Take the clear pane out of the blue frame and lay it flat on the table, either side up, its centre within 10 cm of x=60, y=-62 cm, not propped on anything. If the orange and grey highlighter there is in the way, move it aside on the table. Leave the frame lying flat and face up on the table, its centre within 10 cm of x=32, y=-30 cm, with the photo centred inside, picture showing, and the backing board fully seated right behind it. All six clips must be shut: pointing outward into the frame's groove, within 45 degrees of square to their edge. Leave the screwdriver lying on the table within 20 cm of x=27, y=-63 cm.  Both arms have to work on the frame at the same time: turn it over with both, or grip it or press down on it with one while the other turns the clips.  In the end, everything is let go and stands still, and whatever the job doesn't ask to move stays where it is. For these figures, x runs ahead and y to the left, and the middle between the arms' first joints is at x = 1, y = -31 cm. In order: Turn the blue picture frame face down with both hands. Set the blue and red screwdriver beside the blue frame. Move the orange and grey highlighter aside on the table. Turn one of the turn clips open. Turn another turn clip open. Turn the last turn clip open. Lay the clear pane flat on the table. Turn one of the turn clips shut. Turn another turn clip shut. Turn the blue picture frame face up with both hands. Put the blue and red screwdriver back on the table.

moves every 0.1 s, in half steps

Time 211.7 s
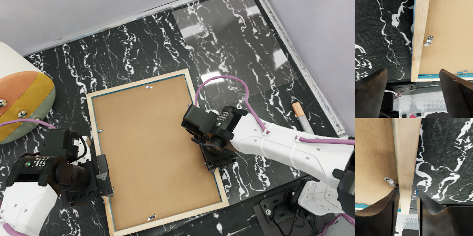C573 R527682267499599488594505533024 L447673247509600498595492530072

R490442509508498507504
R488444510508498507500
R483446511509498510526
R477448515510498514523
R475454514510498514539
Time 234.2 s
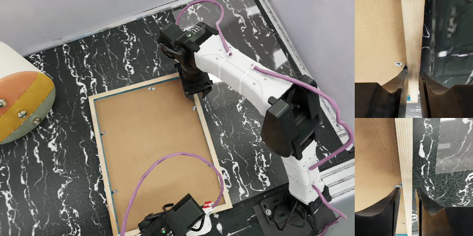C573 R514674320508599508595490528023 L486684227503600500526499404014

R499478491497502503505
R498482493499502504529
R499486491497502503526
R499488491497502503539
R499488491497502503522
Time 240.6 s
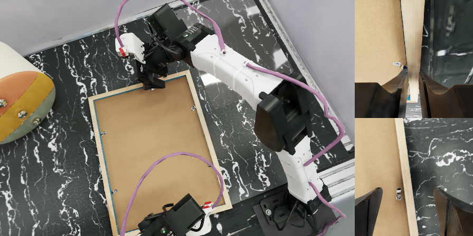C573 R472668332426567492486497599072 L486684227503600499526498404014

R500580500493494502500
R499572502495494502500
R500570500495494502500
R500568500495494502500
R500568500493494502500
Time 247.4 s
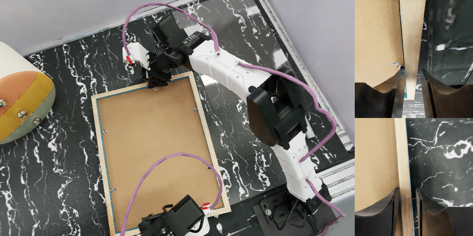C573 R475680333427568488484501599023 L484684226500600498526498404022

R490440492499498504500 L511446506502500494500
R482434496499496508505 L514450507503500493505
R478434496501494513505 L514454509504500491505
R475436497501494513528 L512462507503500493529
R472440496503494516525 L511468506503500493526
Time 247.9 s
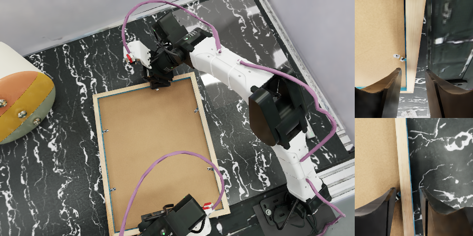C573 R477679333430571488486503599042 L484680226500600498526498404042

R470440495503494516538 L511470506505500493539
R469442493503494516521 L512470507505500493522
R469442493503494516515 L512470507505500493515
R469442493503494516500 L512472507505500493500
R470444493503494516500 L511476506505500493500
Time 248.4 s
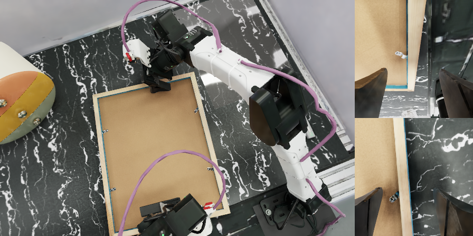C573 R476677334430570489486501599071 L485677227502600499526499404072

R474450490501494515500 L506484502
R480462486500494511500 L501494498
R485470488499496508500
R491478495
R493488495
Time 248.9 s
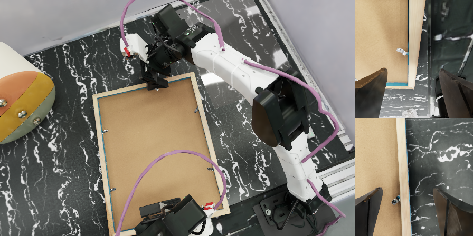C573 R474672333426566488484500599071 L486676227503600500526499404072

R497500497
R499506497
R499506497
R500506500
R502506501
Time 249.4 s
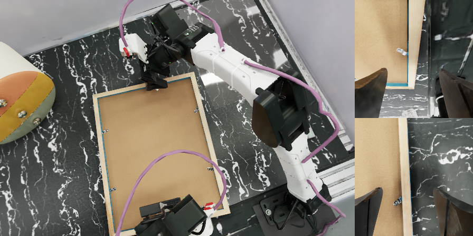C573 R473671333426566488484500599071 L486676227503600500526499404072

R501506503
R501506503
R501506503
R501506503
R501506503
R501506503
R501506503
R501506503
R501506503
R501506503
R501506503
R501506503
R504504500499500497500 L494496498497500501500
R506500496497500497500 L488488491494500504500
R502492505499504497500 L495480496497496503500
R502488511499508497500 L500474500500492500500
R516488514498520493500 L510474514506480496500
R531492514495530490500 L515478527511472493500
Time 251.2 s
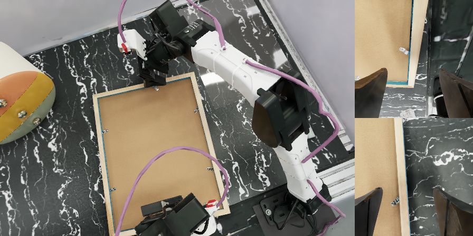C573 R473669334425566491487500599071 L488672228506600501530500405072

R561498503491540484500 L521480542514460490500
R583492495491544484500 L524484556519454490500
R596482493493546485495 L523490569519450490494
R602476502497546486495 L528494574521452491494
R592482511498542489495 L522496568518458492495
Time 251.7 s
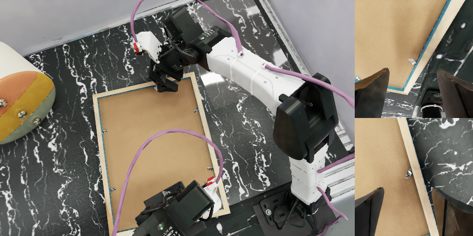C573 R486668330432573501509507599067 L494670236511599510552503415067

R595494508494540487500 L523496569520458492500
R597504502493540485500 L525494571520458492500
R591508498493536485500 L522494568519462494500
R596504495493538485494 L522492572520460492494
R600498495493540485494 L519492573520458492494
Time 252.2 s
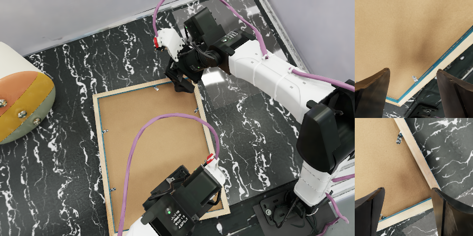C573 R501667330440579511530509595063 L500669245513597520569505428063

R593502492493536485495 L517492568520460492500
R599502492493538485500 L519492573520458492500
R605506488490540481500 L519492573522456493500
R598512483489536483500 L516492570519460494500
R604510484488538481494 L518492573522458493494
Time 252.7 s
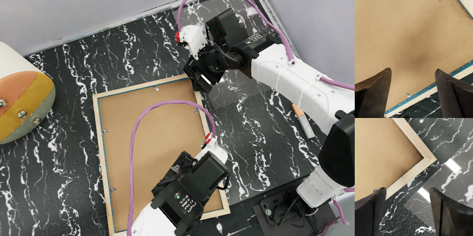C573 R515666329448583521549509587060 L506669255513595530583506444060

R608510480488540481494 L516492577522456493494
R598512479487534482495 L514492571521460495495
R605512477488538481500 L515492574522458493500
R607512476486538480500 L514490576522456493500
R597514474487534482500 L510490570521460495500
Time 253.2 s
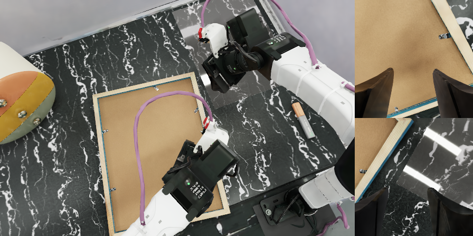C573 R530664328459587527565508575055 L511668264511592539593505463055

R603514475485538482494 L512490575522456493494
R608514474486542480494 L512490577522454493494
R597514474485538482495 L508490569521458495495
R600514473486544480500 L513488580524454494500
R598514473486548480500 L515488585526450493500
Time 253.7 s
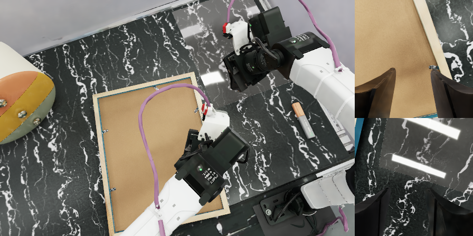C573 R543664328470590530579506561050 L516668273507588546598502481049

R581516473487540482500 L509488574524458494500
R569514475487538484500 L506492569524458494495
R553514477487534484500 L502494563524460494495
R547514477489532485500 L508490565524462492500
R536512484490524488500 L508498559524462492500
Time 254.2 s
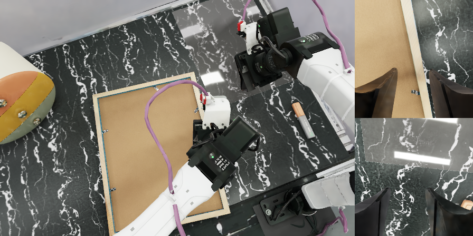C573 R552664326482593531590503544050 L523668284502583556600495504044

R527510491493518489500 L504502551522464491500
R520508492495514492500 L503504544522468493500
R517506494495510492500 L497504531518476498500
R517506496495508492500 L494502521515482501500
R515506495496506494500 L490502515513486505500
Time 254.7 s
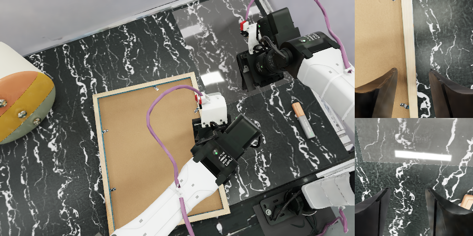C573 R553664326485594531592502539050 L524670288498580560598491517044

R515508495496504494500 L487506512511490506500
R515512493494504493500 L486512508510492508500
R515512495494504493500 L485514507507492509500
R513510494496504494500 L483516504507492509500
R510510495496504494500 L483514506505494508500
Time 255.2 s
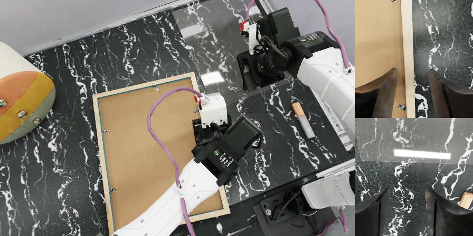C573 R554664325487594531592501538050 L524671288497579561598490518044

R508508496 L481512506505494508500
R505508498 L483512506505494508500
R503504499 L483512506505494508500
L483510504505496508500
L487506506504496506500
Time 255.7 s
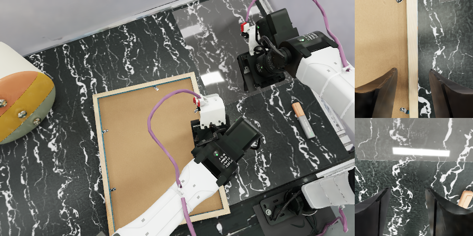C573 R555665325489595529593499537050 L522672288494578562598492520044

L492502504
L499496504
hold
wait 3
L511498506503502497500
L517498513507502494500
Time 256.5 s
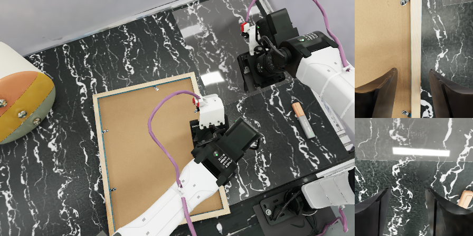C573 R555665325489595529593499537050 L522672289492577563598493521044

L515510510504502495500
L511520506
L504524500
L500528496497502501500
L498526493
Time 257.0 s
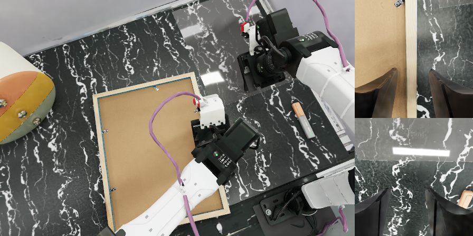C573 R555665325489595529593499537050 L523675290493576564597491521044

L498526493497502503500
L496526492
L498524493
L498520493
L498516493
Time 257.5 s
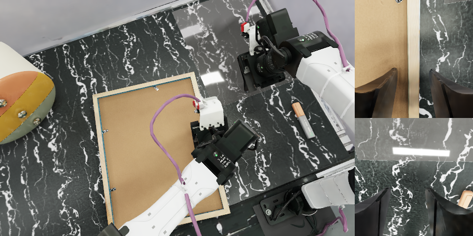C573 R555665325489595529593499537050 L523678289493577564597492521044

L498512493
L498510495
L498508495
L498508493497502503500
L498506495497502503490
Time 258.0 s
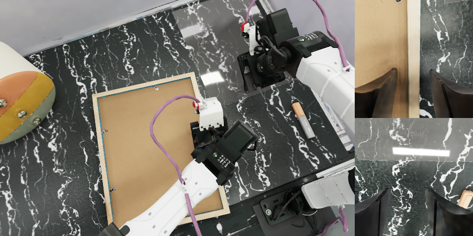C573 R555665325489595529593499537050 L523679289493577564597492521044

L498506495497502503490
L498506495497502503477
L500506496497502501483
L500506496497500501470
L500504496497500501481
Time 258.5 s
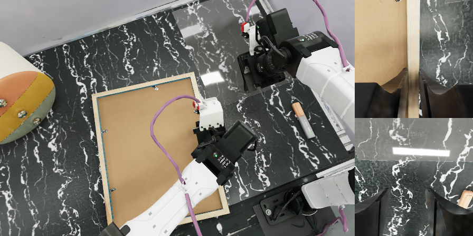C573 R555665325489595529593499537050 L522679289493577564597492521015

L500504494497500501486
L500504496497500501486
L500504496497500501486
L500504496
L500504496
L500502496
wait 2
L506474496499502487490
L511446493498506476490
L505418491500506466490
L501392485503506458490
L497388490505504459490
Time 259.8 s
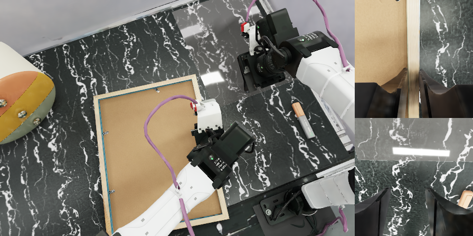C573 R555665325489595529593499537050 L522677286497579561598489519015

L491372501510502455490
L489362507514500452490
L488370508515500454490
L484362509516498451490
L479360509519498449490
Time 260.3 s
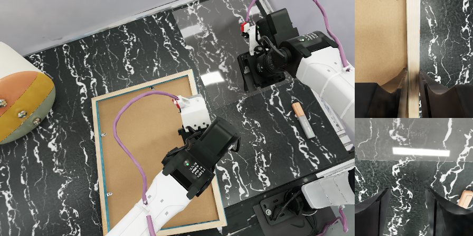C573 R555665325489595529593499537050 L519664284511579560595474518015

L484372509518498453490
L478366507519498449490
L474364505520498448490
L477376504520498452490
L473370503521500450490
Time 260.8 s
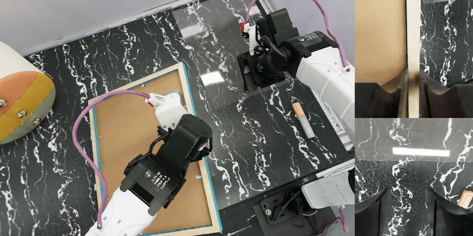C573 R555665325489595529593499537050 L512651282523575562589458518015

L470368501521500448490
L476380502520500452490
L468374499521500448490
L465374497520502448490
L470384495520502452490
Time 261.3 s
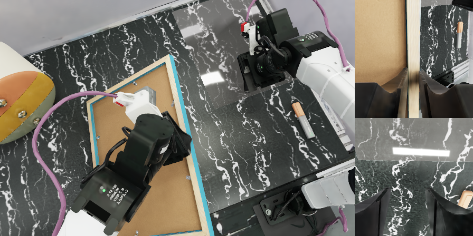C573 R555665325489595529593499537050 L504639281535568564580442517015

L464380493520502448490
L459382489520504448490
L466390487520504452490
R502500501500504500500 L461388485521504450490
R501500503502508501500 L457392484521506450490
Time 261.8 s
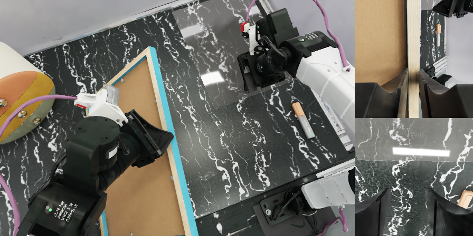C573 R555665325489595529593500537050 L493627280547558567566427516015

R501500503502508501500 L461398483520506452490
R489502494502512501500 L453398482520504452490
R478502485502514501500 L448402480522504453490
R477502483502512501500 L458412480520506458490
R457504467502512501500 L455416479521504461490
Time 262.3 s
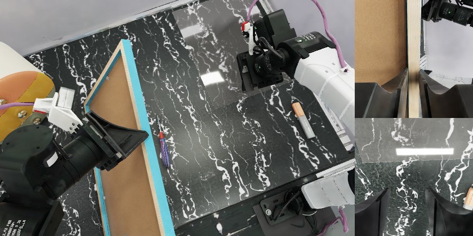C573 R553665324490595530595501531050 L482618278555545570551415514015

R441504452503510499500 L454420481520504463490
R446506450501510498500 L463426480519506467490
R442508444501508498500 L463430480520506469490
R444512443501508498500 L467434479519506473490
R439516435500508496500 L466436477519506471490
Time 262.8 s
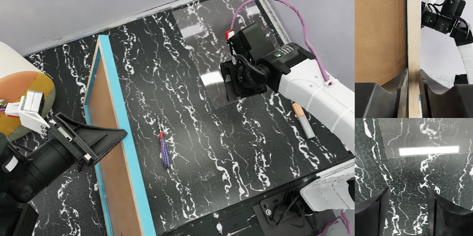C573 R542664318490595531596501529050 L473613278559536573540409513015

R456512447500506496500 L476440478517506477490
R455512449500506496500 L477442476519506477490
R458512448500508496500 L477444476518506479490
R447514437500506494500 L469442474519506477490
R459514444498504495500 L479446475518508481490
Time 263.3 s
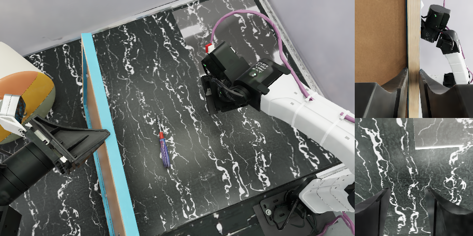C573 R529665309489594531596501529050 L466610277561528574530405511015

R460516447498504493500 L479448475518508481490
R459516449498506493500 L476448474520508482490
R447518442499504491500 L470448472520506480490
R456516452499502491500 L480450473519506484490
R455514455499504491500 L481452471519508484490
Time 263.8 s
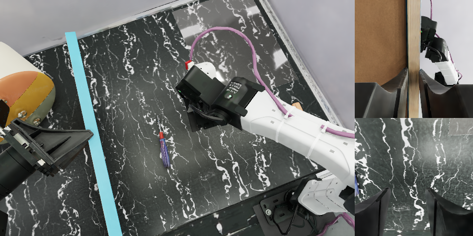C573 R517666297489595530595501531050 L459608276562521576521403509015

R457512456499506491500 L478452473518508485490
R444512449501504492500 L471452470519508484490
R433514439501500492500 L469452469519508484490
R433516441501500492500 L469454469521506484490
R433514445503500493500 L469456469520506486490
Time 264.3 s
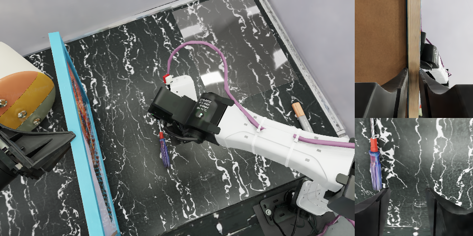C573 R504666288488595530595502533050 L452606275563513577512401507015

R456514462503502493500 L481458471519508490490
R456516462502502494500 L480462473518506492490
R455518466504500495500 L478466473518506492490
R447520465506498496500 L474470473518506492490
R460520470506498496500 L482470474517506496490
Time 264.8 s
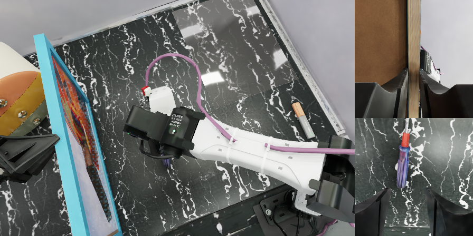C573 R492667281486595530594503535050 L446606274562507578504400505015

R469524474504496495500 L482480480512504496490
R477526483506498496500 L481488482510502497490
R473528486505498498500 L478494483508500496490
R473528486505496498500 L480498486507498498490
R483528487505498498500 L485496490505498498490
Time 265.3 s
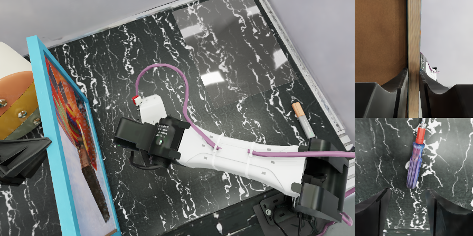C573 R488671278487595529593502536050 L443606273563504578502400503015

R492524493506498496500 L490494492
R502524494504500495500 L492492493
R507528494505500493500 L495492492
R511534493504500491500 L495492492
R514538492504500489500 L495492492
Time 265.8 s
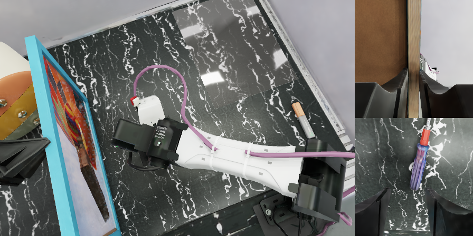C573 R487671278486595529593503536050 L442606273562503578502400503015

R515538493502500488500 L495492492
R515536493504498489500 L498492493
R515532493504498491500 L500492494
R515530493504498491500 L502492494
R515528493504498491500 L504492495
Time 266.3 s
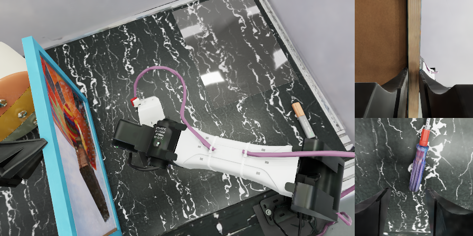C573 R487673278486595529593502536050 L441606272562502579501400503015

R514526492504498491500 L504492495
R514524492504498491500 L504494495
R508516496502500494500 L503494497
R504510500 L503496499
L503496499
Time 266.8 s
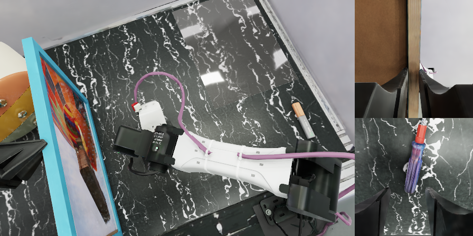C573 R489676277490595530593498537050 L441606272562502579500400503015

L502496501
L502496501
hold
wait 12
R497512503500514504500
R495526509502530507500
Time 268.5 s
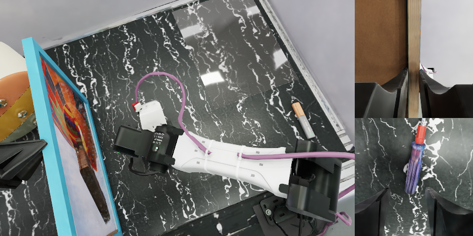C573 R489677277490595531594499535050 L441606272562502579500400503015

R498536510502530505500
R498536510503524503500
R500530511502516501500
R498522510504510501500
R499518508504506501500
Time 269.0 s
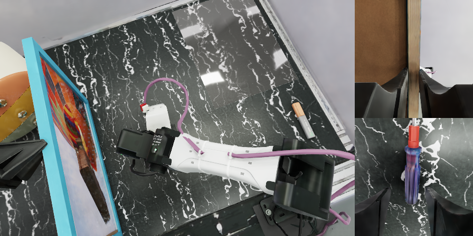C573 R489683277494595531597499524050 L441606272562502579500400503015

R501516509
R502514507
R502514507503502499500
R502510507
R502508507
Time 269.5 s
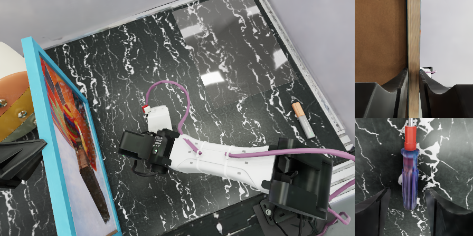C573 R490686276494595531597498523050 L441606272562502579500400503015

R502506507
R502504507
R502502507503502499480
R499500508503502499480
R499500508502502501460
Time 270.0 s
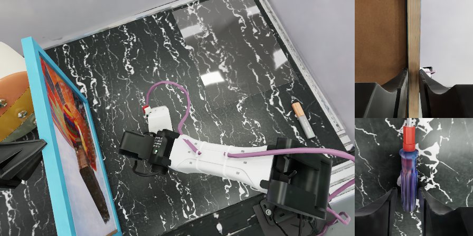C573 R490687276495595531597498523026 L441606272562502579500400503015

R499498508502502501469
R498496506502502501478
R498496506502502501479
R498496506502502501479
R498496506
R498496506
R498496506
R498496506
R499496504
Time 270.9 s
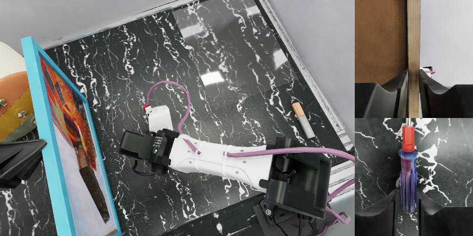C573 R490687277496595532598497522022 L441606272562502579501400502015

hold
R496498499
R497498497
R497498497
R499498497
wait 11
R504474495498494499490
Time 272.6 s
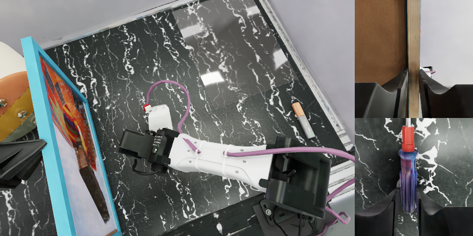C573 R490687278495594532598497522022 L441606272562502579501400502015

R510448495498492495490
R523428500499486502490
R540416508504484508490
R572434508502486507490
R596458506501486503490
